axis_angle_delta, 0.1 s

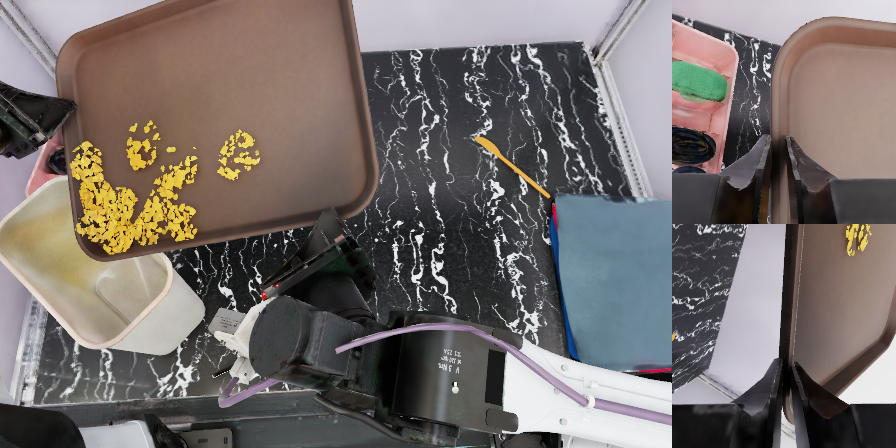R 235 37 374, 82 32 -48, 36 38 85, 8. L 440 378 332, 91 -31 -29, -10 -83 55, 11. Camera 40 33 856, 37 -1 -93, -6 -100 -1

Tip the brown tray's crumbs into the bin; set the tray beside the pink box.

right position: 0.0 0.9 1.1; rotation: -0.54 -0.77 -0.33 7.4; gripper: 0.0
left position: -0.6 1.0 0.9; rotation: -0.66 -0.69 0.29 5.4; gripper: 0.0
